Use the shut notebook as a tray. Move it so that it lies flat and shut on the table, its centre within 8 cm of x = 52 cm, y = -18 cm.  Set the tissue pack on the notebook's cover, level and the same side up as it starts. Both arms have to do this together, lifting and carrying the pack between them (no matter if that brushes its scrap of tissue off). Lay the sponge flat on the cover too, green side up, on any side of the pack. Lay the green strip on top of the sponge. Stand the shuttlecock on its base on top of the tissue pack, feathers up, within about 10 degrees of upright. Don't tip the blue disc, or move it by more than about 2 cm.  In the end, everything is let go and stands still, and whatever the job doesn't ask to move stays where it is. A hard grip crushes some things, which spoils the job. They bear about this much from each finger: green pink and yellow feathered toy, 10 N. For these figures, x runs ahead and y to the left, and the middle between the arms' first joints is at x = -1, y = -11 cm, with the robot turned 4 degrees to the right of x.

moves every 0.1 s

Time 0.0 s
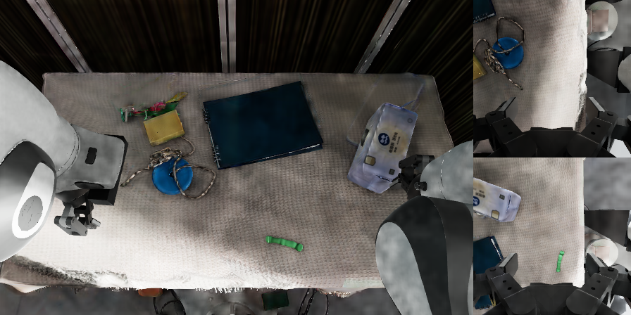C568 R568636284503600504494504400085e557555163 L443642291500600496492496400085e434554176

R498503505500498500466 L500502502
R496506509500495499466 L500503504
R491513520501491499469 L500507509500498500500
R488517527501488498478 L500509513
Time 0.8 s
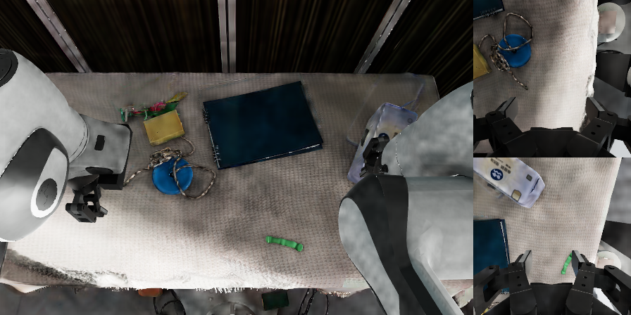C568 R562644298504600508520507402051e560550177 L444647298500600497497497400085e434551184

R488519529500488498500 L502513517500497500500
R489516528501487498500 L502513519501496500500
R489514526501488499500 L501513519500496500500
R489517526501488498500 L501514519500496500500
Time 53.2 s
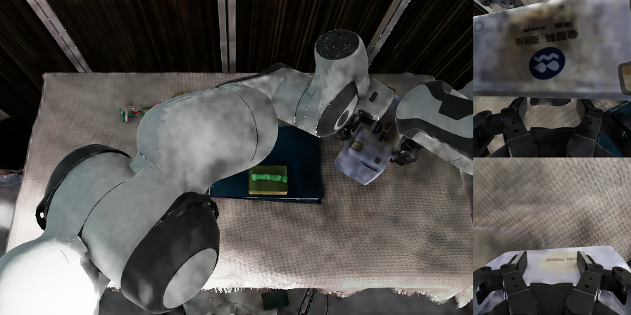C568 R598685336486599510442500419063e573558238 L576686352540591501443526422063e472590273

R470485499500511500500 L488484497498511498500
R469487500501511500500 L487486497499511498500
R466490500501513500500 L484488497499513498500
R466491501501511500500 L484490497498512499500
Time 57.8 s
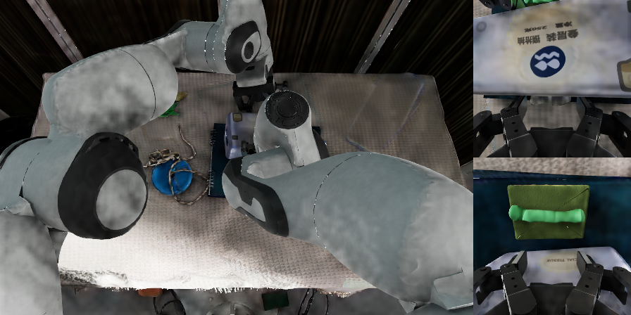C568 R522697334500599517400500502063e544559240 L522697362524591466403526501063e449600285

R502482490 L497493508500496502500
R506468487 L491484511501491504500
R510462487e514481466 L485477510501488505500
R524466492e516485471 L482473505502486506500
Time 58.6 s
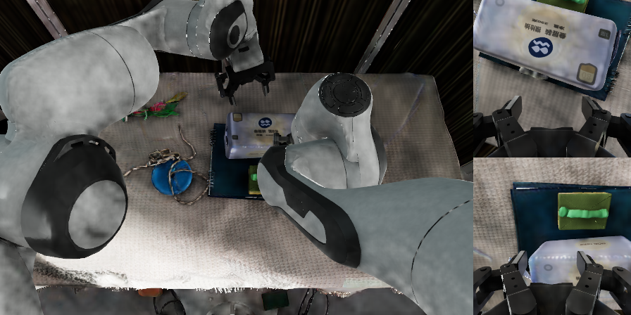C568 R540677330500598517400500502063e554551224 L509684368518596479406511467080e446586279

R531492501 L480499500502489504510
R534491501 L479499499502489505500
R533491501 L478502498502489505500
R532491501 L478503498502489504500
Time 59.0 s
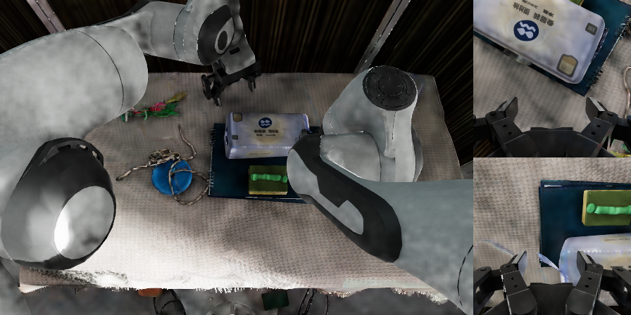C568 R554674331501598518400500502063e558550222 L500684369515598484412505452085e445581276

R532491501 L477503498502489505500
R532491502 L477503498502489505500
R533490502 L478503499502489505500
R532491502 L478503499502489505500
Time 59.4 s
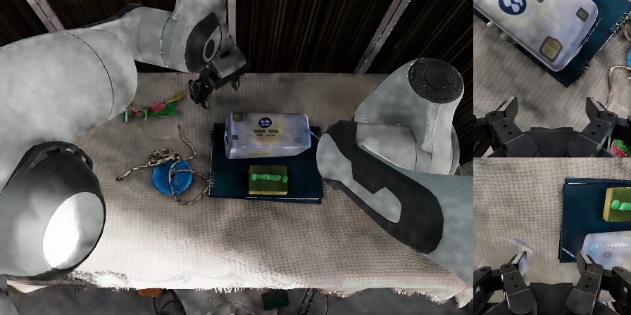C568 R567671332501598518400500502063e561549221 L491686369510599489422500438085e443577273

R532491501 L477503498502489505500
R532491501 L475503499502488506500
R532490502 L471504498503486507500
R522493502 L479503499502490505500
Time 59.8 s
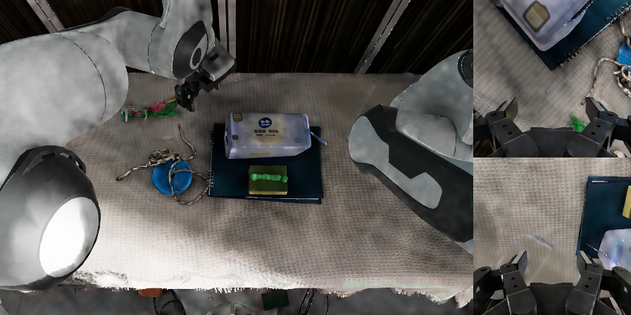C568 R581667332501598518400500502063e563549220 L480687369502600493435496424085e443574271

R515495501 L478503498502490505500
R509497500 L473503499502485506500
R508498500 L464504499503483508500
R505499500 L465505498503484507500
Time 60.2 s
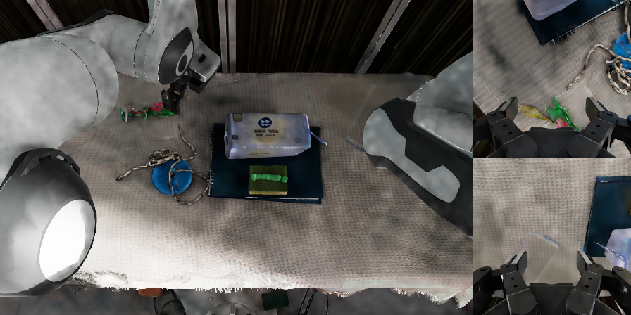C568 R585666332501598518400500502063e564549220 L467689369494600496453493412085e443572269

L467505499503484508500
L467505499503483508500
L466504499503483508500
L466504498503484508500
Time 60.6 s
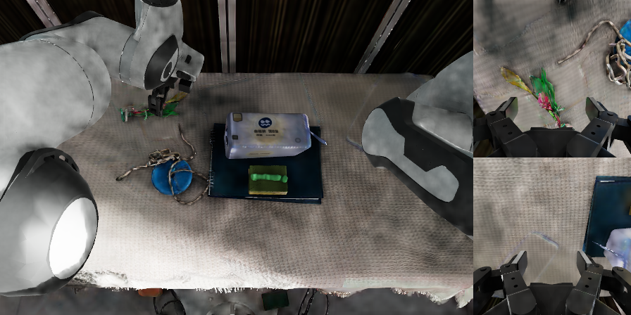C568 R584666333500598517400500502063e564549220 L453691370484599497478493403085e443572269

L466504499503484508500
L466504499503484508500
L469505499502485507500
L474505499501487506500
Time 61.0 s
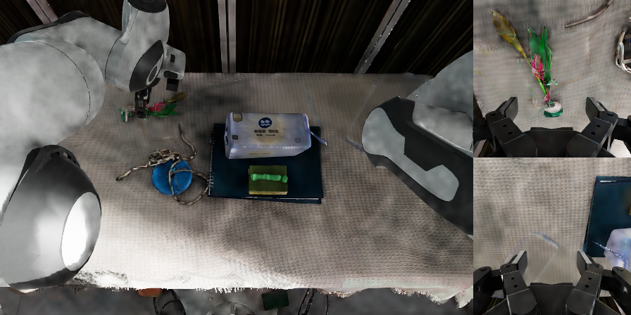C568 R584666333500598517400500502063e564549220 L439692369474596496502496400085e443572269

L480503500501490505500
L484502500501492504500
L487502499501493503500
L489502499501495502500
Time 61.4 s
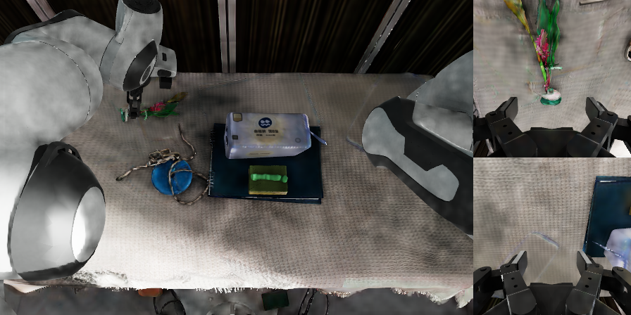C568 R585666333500599517400500502063e564549220 L432693370469595494514498401085e443574270

L492501500501496502500
L493502499500496502500
L495502499
L495502500500497501500
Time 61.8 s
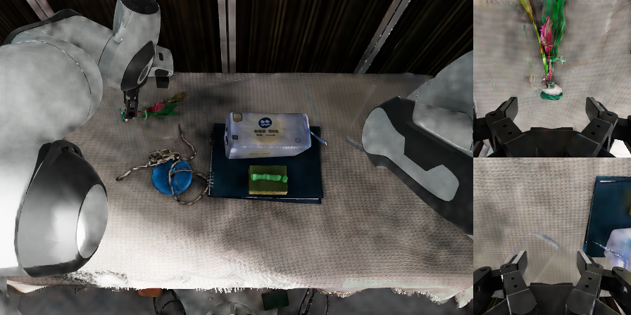C568 R585666333500599517400500502063e564549220 L429694370467594493519499402085e443574271

L494501500501497501500
L493501499501497501500
L497501499
hold
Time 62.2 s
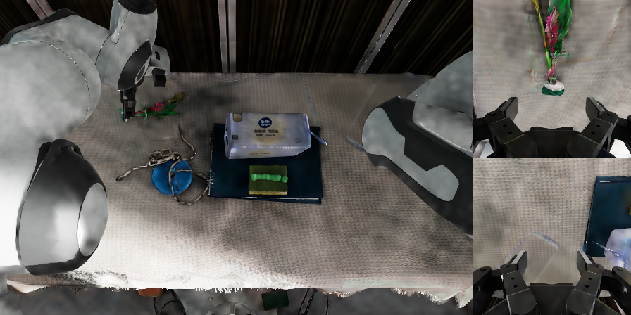C568 R585666333500599517400500502063e564549220 L427694370466594493522501403085e443575271

hold
hold
hold
hold
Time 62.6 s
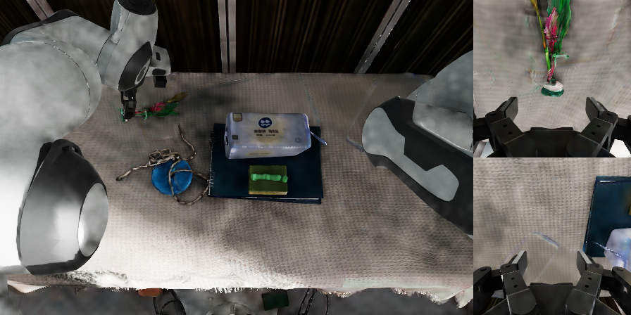C568 R585666333500599517400500502063e564549220 L427694370466594493522501403085e443575271

hold
L499504499
L497508499
L494517499
L492522500
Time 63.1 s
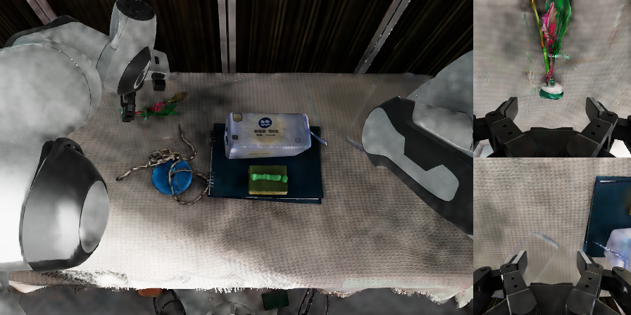C568 R585666333500599517400500502063e564549220 L426698369467594493522500403085e443576272

L495516500
L496511500
L497509500
L495513500
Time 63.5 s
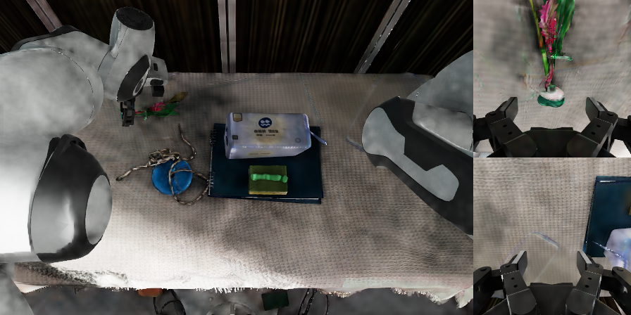C568 R585666333500599517400500502063e564549220 L424703369467594493522500402085e443578274

L496513500
L497508501
L497506501
L497507501
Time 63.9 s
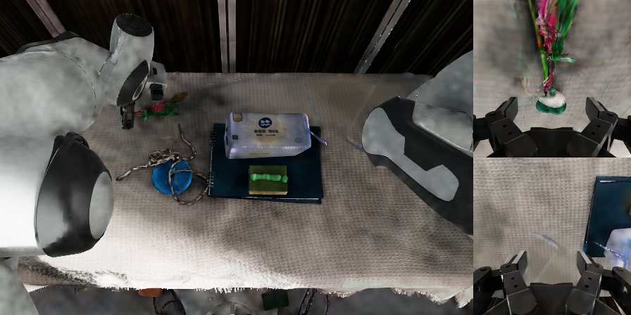C568 R585666333500599517400500502063e564549220 L423707368467594493522500402085e443580275

L497508501
L498505501
L498503501
L498504501
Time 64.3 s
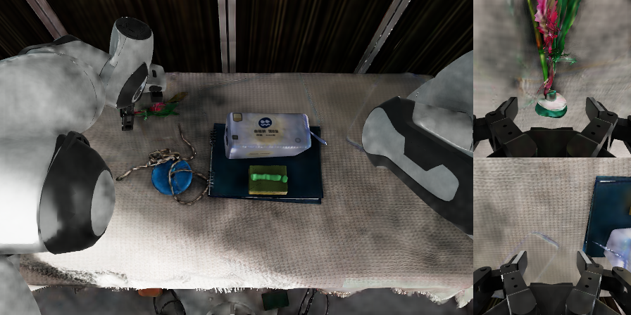C568 R585666333500599517400500502063e564549220 L422709368467594493522500402085e442580276

L499503501500499500460
L500502501500500500460
L500500501500500500460
L500501500499500500467
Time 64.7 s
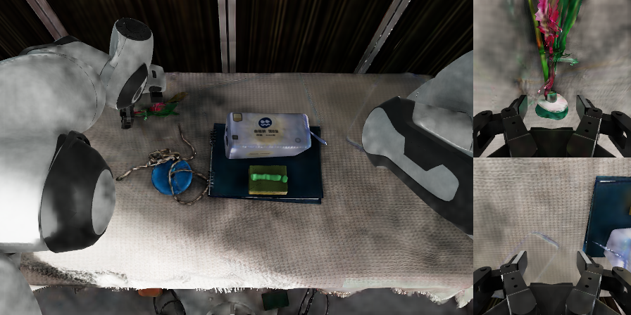C568 R585666333500599517400500502063e564549220 L422709368467594493522500403057e442581276

L500501500499500500476
L500501501500500500486
hold
hold
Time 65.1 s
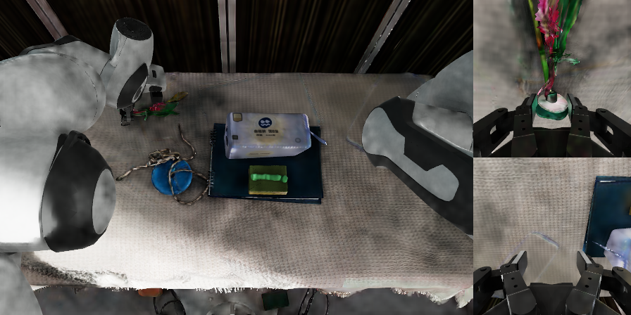C568 R585666333500599517400500502063e564549220 L422709368467594493522500403038e442581276

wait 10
L500496500
L500493500
L505484499500500498500
L511476498501500496500
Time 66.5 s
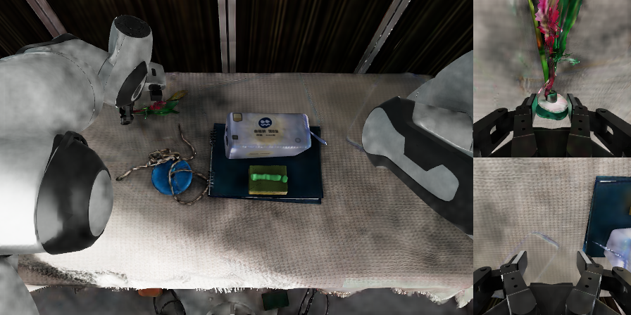C568 R585666333501599517400500502063e564549220 L423706368468594493523500403038e442579275

L523471495503499491500
L532471494504499487500
L535476493504500486500
L532479494504500487500
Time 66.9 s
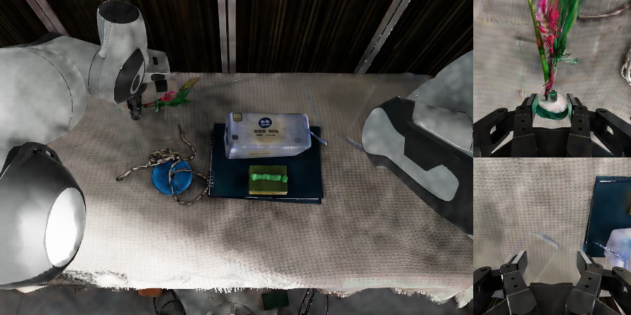C568 R585666333501599517400500502063e564549220 L436696366484599497524501403038e440570268

L529484495504499488500
L529483495504499488500
L530481494504500488500
L530480494504500488500
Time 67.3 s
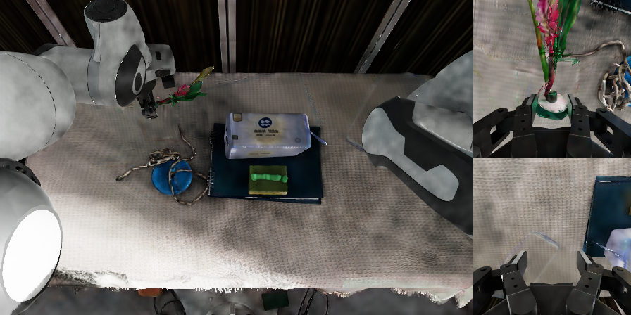C568 R585666333501599517400500502063e564549220 L448689364502600503526502403038e438565262

L530481494504500488500
L530481495504500487500
L530482495504499487500
L530483494504499488500
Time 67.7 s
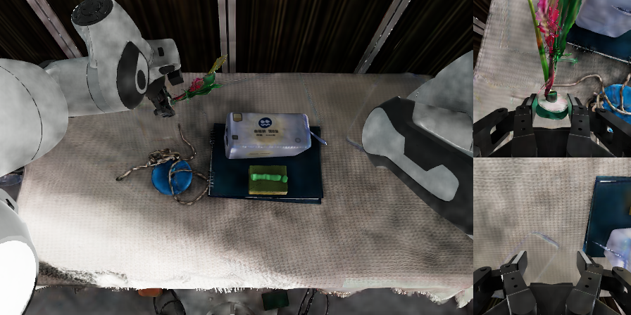C568 R585666333501599517400500502063e564549220 L461682362519598508528502404038e437561256

L532485494504500488500
L531486494504500488500
L532489495504500488500
L533492494505499487500
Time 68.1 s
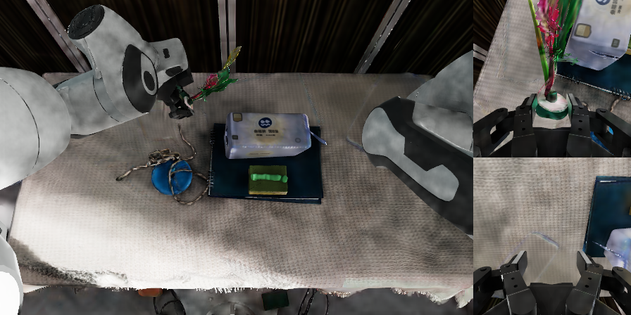C568 R585666333501599517400500502063e564549220 L474678359536593513529502404038e437559253

L534495494505499488500
L533496494505500488500
L533496495504500488500
L533497496504499487500
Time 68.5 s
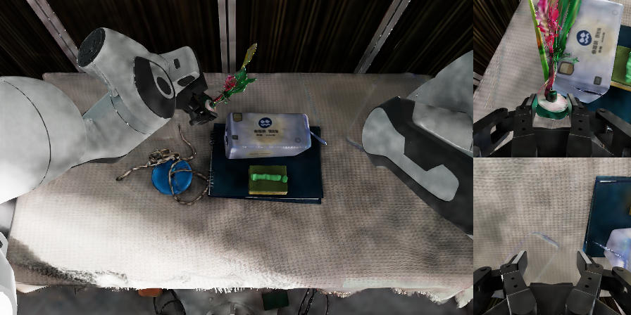C568 R585666333501599517400500502063e564549220 L488677356551584518530502405038e437558252

L534499495505499488500
L535498495505500488500
L534497496505500488500
L534498496504499488500
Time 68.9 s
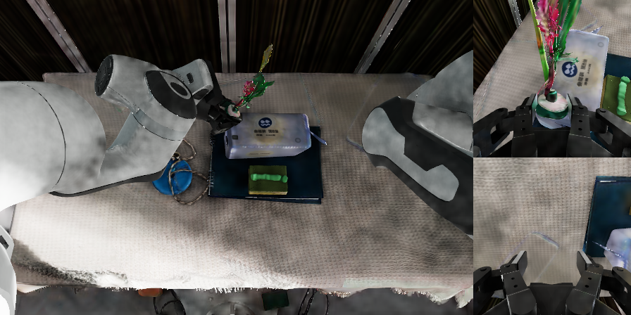C568 R585666333501599517400500502063e564549220 L502676354564573523532502405038e437560254

L534498497505499487500
L534497496505499488500
L534497497505499488500
L534497496505499488500
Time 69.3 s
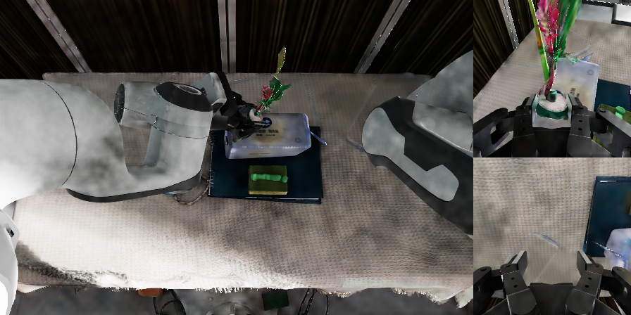C568 R585666333501599517400500502063e564549220 L516676351576560527533501406038e436562259

L534498497505499488500
L533498497505499488500
L532498497504499488500
L529499497504499490500
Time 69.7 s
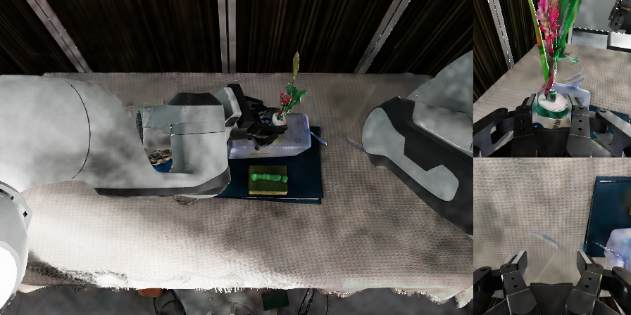C568 R585666333501599517400500502063e564549220 L529676348584545531534500406038e435567264

L517499499503499494500
L513500501503499495500
L512502501502500495500
L514505500502500495500
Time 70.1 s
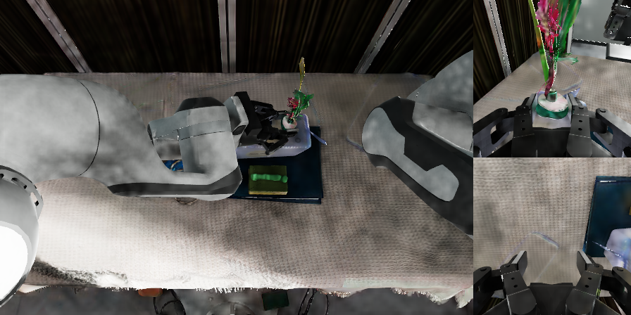C568 R585666333501599517400500502063e564549220 L535677347587537532535499406038e436570267

L511503501502500497500
L506502502
L503504501
L502507502
